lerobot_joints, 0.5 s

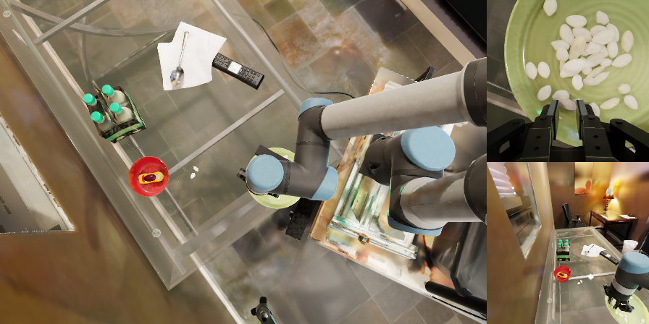R joints -164 -81 137 -146 -90 -250, 331 235 35, 0 0 -100, -100 7 0, 18. Camera 335 338 975, 7 -15 -99, -91 -42 0
{"j1.pos": -163.8, "j2.pos": -81.4, "j3.pos": 137.1, "j4.pos": -145.5, "j5.pos": -90.0, "j6.pos": -249.6, "grip.pos": 21}

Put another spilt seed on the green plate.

{"j1.pos": -163.9, "j2.pos": -82.2, "j3.pos": 133.7, "j4.pos": -141.3, "j5.pos": -90.0, "j6.pos": -249.7, "grip.pos": 29}
